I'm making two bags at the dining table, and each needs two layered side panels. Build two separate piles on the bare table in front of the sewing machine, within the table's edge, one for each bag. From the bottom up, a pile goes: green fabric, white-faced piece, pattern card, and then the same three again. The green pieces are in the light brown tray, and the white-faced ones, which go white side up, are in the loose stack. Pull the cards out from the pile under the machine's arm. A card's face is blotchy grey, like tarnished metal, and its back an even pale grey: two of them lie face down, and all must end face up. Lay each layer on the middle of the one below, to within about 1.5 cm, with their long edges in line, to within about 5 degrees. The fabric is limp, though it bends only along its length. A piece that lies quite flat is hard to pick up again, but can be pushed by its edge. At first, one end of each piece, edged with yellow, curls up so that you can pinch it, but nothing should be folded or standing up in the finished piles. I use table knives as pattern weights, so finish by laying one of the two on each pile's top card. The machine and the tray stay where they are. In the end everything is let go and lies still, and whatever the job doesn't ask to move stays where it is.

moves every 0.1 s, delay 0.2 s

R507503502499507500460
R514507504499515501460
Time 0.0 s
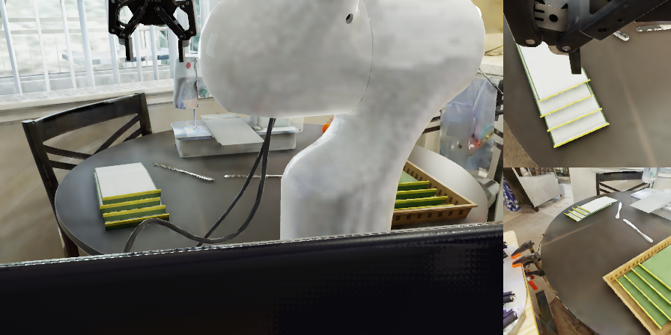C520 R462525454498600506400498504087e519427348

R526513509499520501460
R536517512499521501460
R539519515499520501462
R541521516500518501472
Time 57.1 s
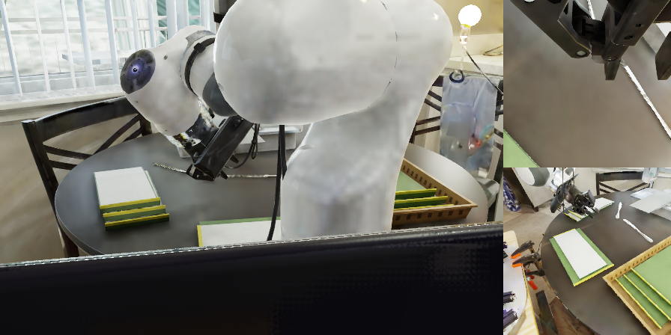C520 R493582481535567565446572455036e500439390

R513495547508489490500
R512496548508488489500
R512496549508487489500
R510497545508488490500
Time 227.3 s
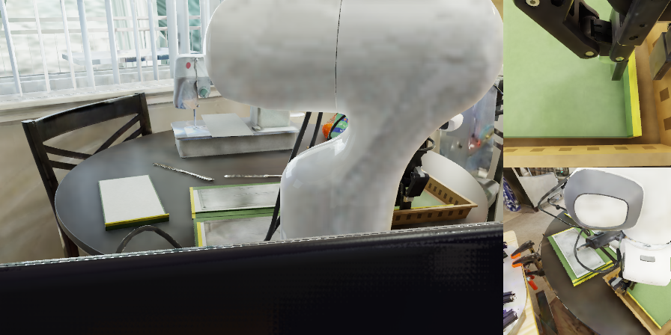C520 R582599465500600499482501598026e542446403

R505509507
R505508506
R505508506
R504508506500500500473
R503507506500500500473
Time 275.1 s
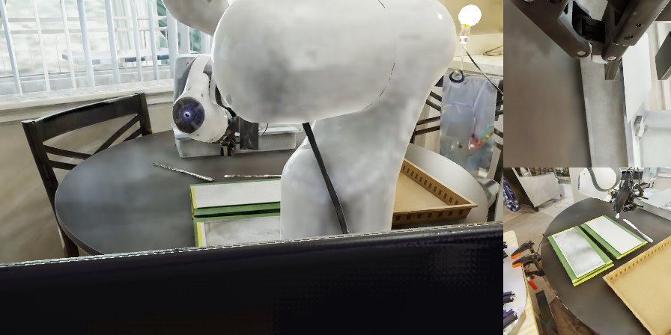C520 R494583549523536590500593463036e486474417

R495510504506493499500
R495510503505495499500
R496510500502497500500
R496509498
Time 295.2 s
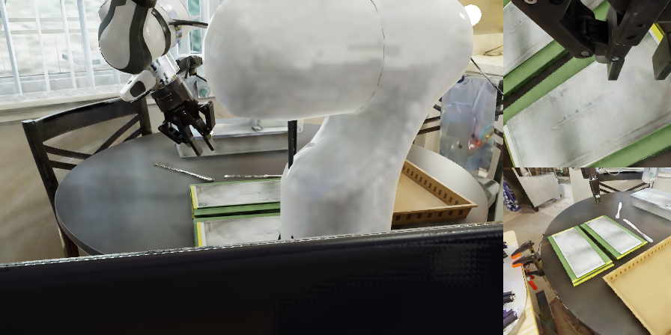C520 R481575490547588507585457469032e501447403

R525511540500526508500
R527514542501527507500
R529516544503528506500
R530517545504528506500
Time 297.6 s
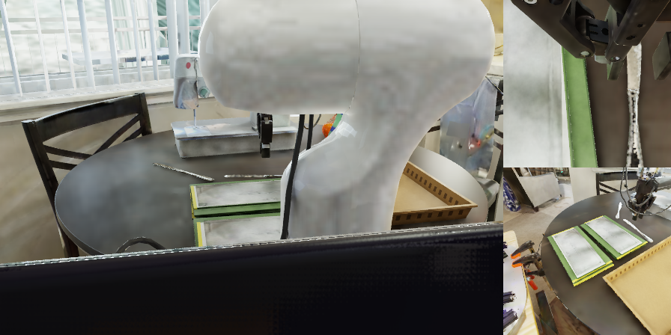C520 R513590524502600496507496400032e521466423

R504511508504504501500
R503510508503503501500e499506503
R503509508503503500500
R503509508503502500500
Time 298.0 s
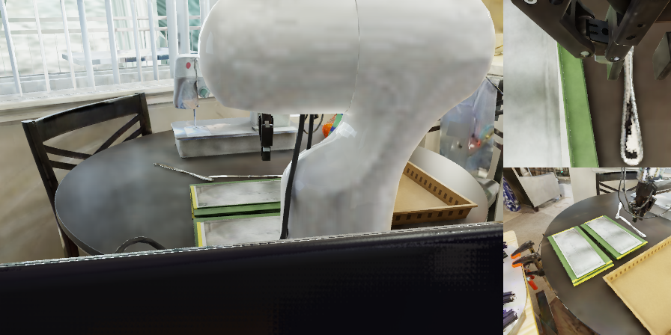C520 R513592524501600497504497400032e521467424

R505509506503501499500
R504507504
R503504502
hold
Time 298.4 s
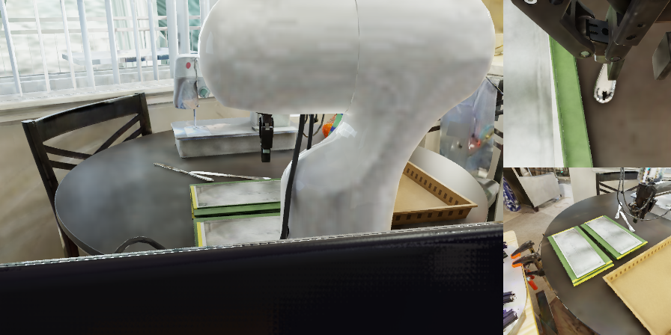C520 R514594526500600499502499400032e521467424

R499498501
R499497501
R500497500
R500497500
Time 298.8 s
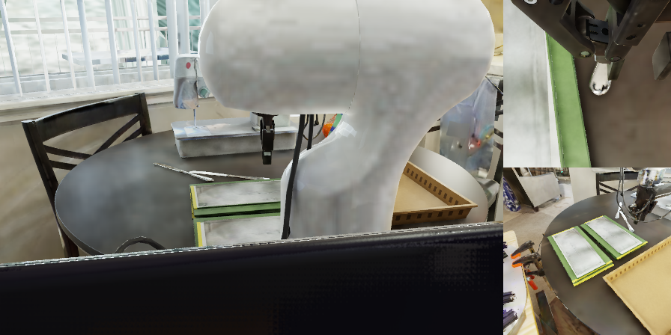C520 R514595526500600500502500400032e521468424

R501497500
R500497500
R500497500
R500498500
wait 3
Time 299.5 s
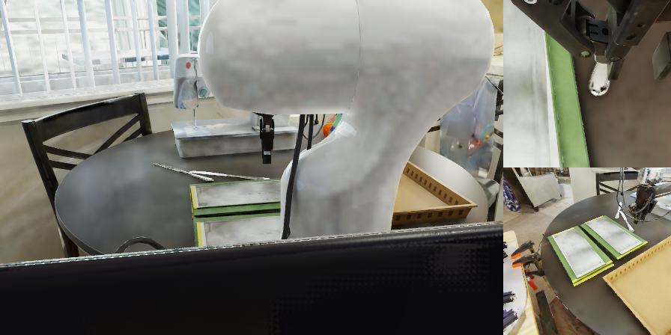C520 R514594526500600500502500400032e520468424

hold
R485500499499505500500
R470500499499511500500
R471500499499509500500
R465500499499510500500
R468501499499511499500
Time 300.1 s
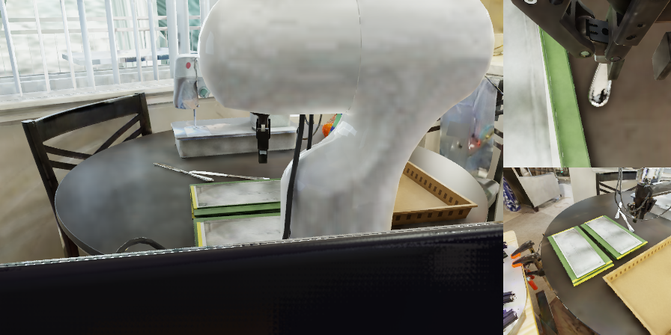C520 R510594526500600501496501400032e519468424

R471502500499511499500
R480502500498508499500
R484503500498507499500
R487504501498506499500
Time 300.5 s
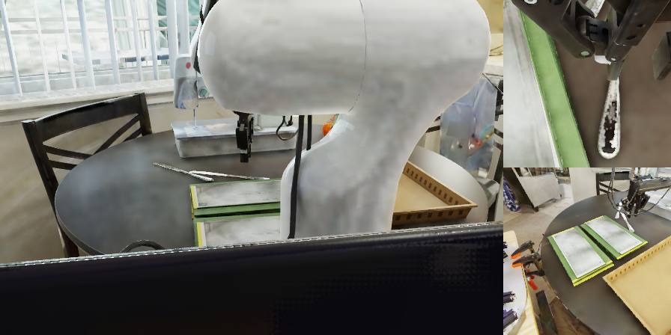C520 R500593526500600501485501401032e514468424

R488505501498506499500
R488506501498505499500
R489506502498505499500
R490507502498504499500
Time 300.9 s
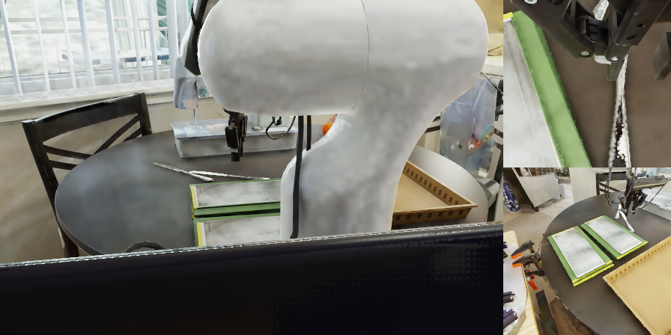C520 R495593526500600501479501402032e512468423

R491507502498504499500
R491507502499503499500
R492507502499503499500
R495507502
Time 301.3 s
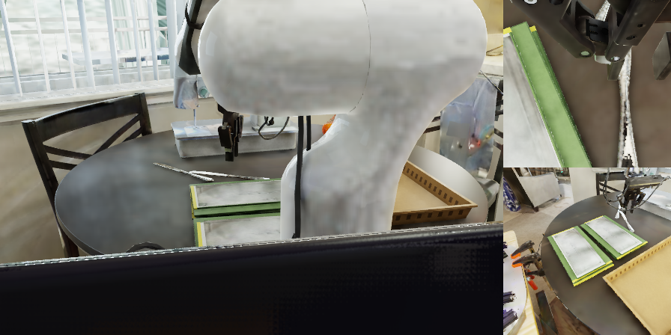C520 R492593526500600501475501403032e510468423

R498507503
R500507503
R500507503
R500506502
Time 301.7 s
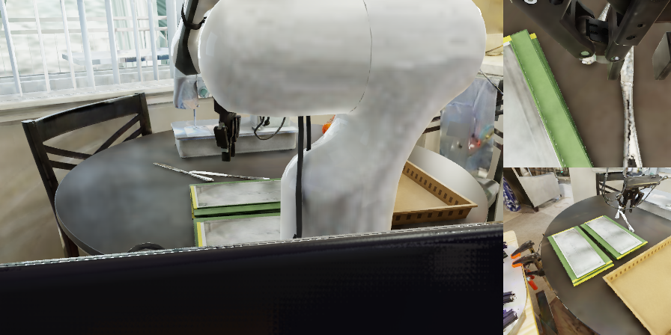C520 R490593526500600501473501404032e509469423

R499505501
R499502501
hold
hold
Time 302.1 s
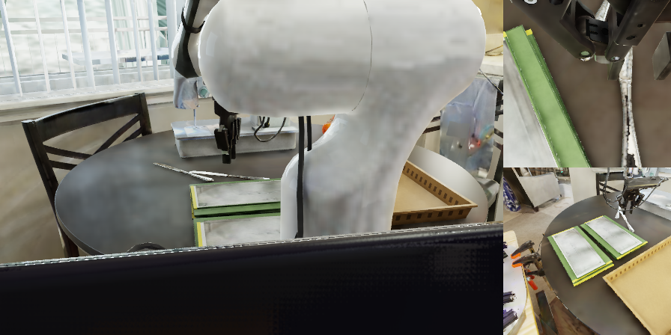C520 R490594526501600500473500404032e509471424

R500498499
hold
hold
hold
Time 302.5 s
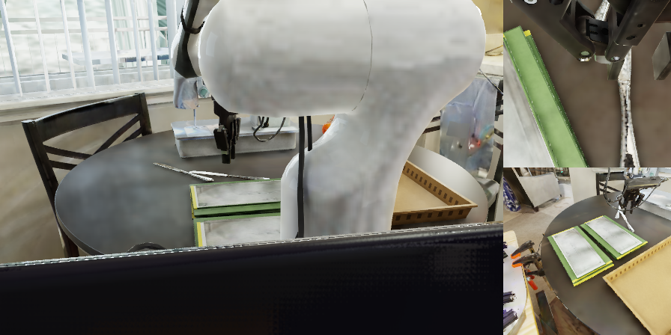C520 R490594527501600500473500404032e509471424

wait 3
R501508498
R500515498
R500521498
R500519499
R500518501
R499515504
R498514507
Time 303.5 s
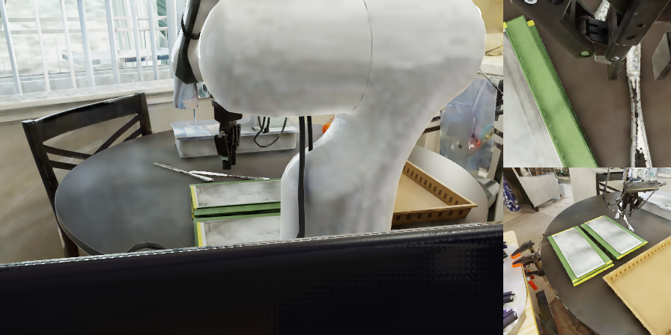C520 R490598525501600498473498404032e508473425

R498514508
R498511508503500501500
R498511509503500501500
R498511509503500501500
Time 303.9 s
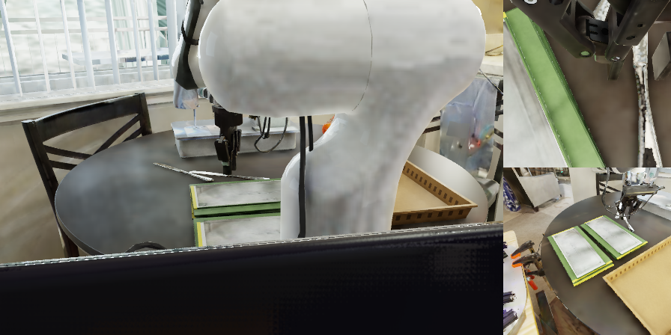C520 R491602524501600497473498404032e508474426

R498510510503499501500
R498509510503499501500
R497508510503499501500
R497507510503499501500
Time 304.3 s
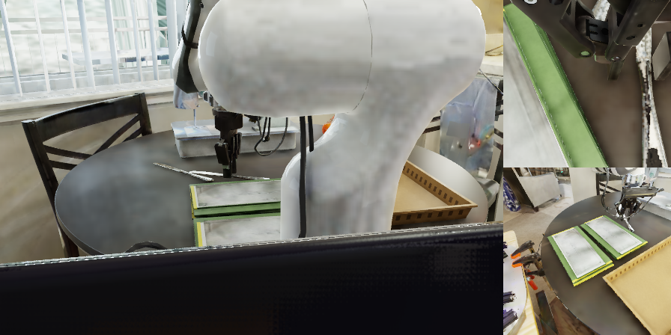C520 R491603524501600497472497404032e508475426

R498506510503499501500
R498505510503499501500
R498505509503499501500
R498504509503499501500
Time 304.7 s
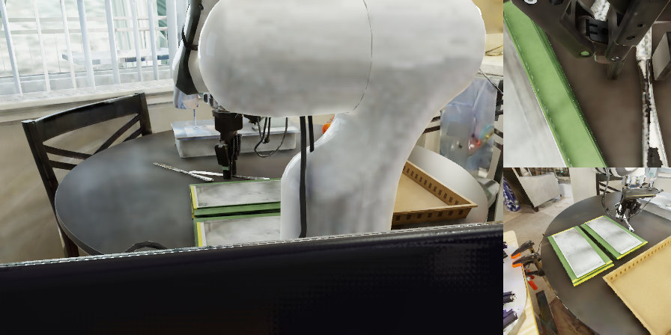C520 R491604524501600497472497404032e508476427

R498504508503499501500
R498503505502499501468
R499502503501499501468
R499500501500499501471
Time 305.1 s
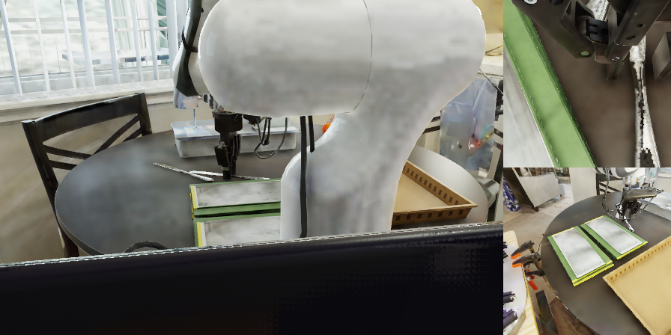C520 R490605526501600499472499404030e508477427

R499498499500499501481
R500498499500499501487
R500498499500500501487
R500498499500499501487
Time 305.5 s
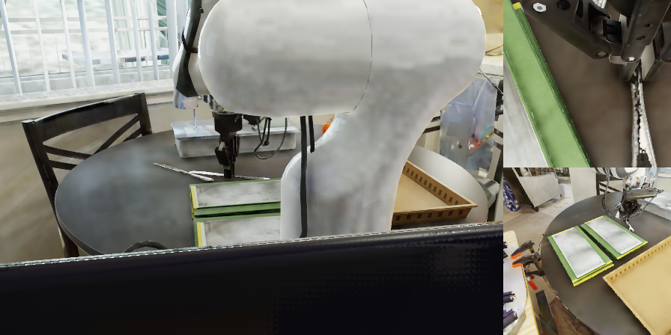C520 R490605526501600500473500404012e508477427

R500498498
R500498498
R500498498
R500499498
R500499498
R500499498
R500499498
R500499498
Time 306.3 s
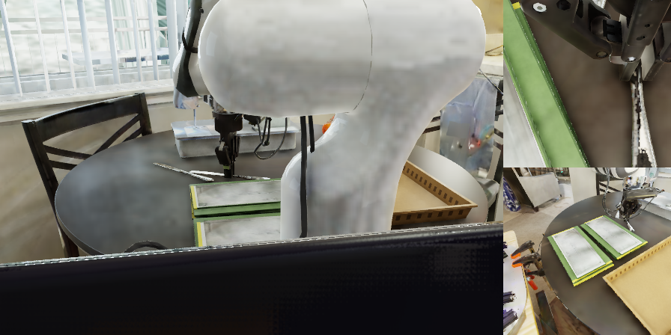C520 R490605527501600500473500404012e508477427

R500499498
R500499498
R500499498
R499499498
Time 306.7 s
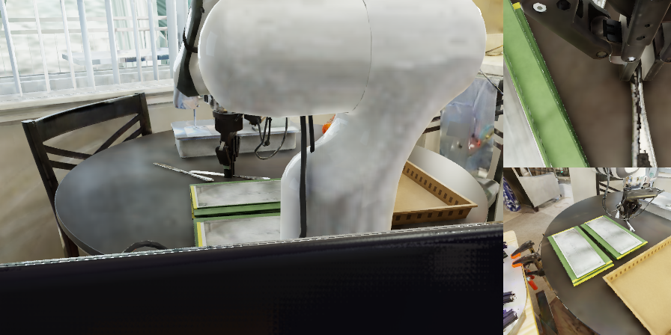C520 R490605527500600500473500404012e509477427

R500499498
R500499498
R500499498
R500499498
R500499498
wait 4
